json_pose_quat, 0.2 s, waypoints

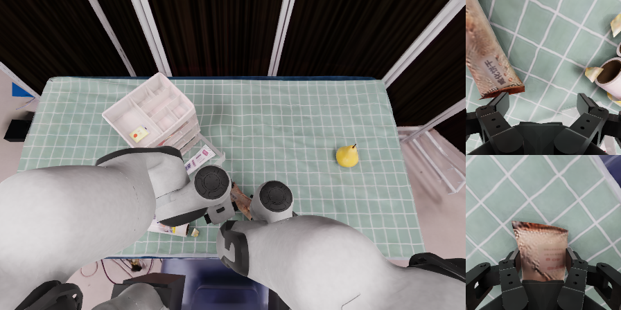R 295 -94 24, 0 0 -100, -80 59 0, 54. L 350 70 59, 14 9 -99, -49 87 1, 85. Camera 178 -7 869, 36 2 -93, 8 -100 1
{"right": {"position": [0.295, -0.094, 0.024], "rotation": [0.000, 0.451, -0.893, 0.002], "gripper": 0.054}, "left": {"position": [0.350, 0.070, 0.059], "rotation": [0.077, -0.251, 0.965, 0.026], "gripper": 0.085}}

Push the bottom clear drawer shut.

{"left": {"position": [0.373, 0.082, 0.054], "rotation": [0.095, -0.251, 0.963, 0.027]}}
